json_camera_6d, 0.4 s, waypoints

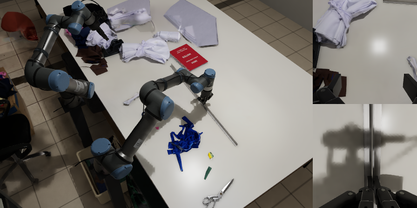R 353 -7 1997, 0 64 77, 88 -36 30, 4. L -355 -469 1867, 40 39 83, 52 65 -55, 88. Camera 1566, 0 -63 -77
{"right": {"position": [0.353, -0.007, 1.997], "rotation": [-0.466, -0.681, 0.565, 0.885, -0.360, 0.296], "gripper": 0.004}, "left": {"position": [-0.355, -0.469, 1.867], "rotation": [0.753, -0.655, -0.053, 0.524, 0.647, -0.553], "gripper": 0.088}}

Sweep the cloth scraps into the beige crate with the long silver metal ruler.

{"right": {"position": [0.373, 0.029, 1.939], "rotation": [-0.467, -0.685, 0.559, 0.884, -0.364, 0.293], "gripper": 0.000}, "left": {"position": [-0.355, -0.469, 1.867], "rotation": [0.753, -0.656, -0.053, 0.524, 0.647, -0.553], "gripper": 0.088}}
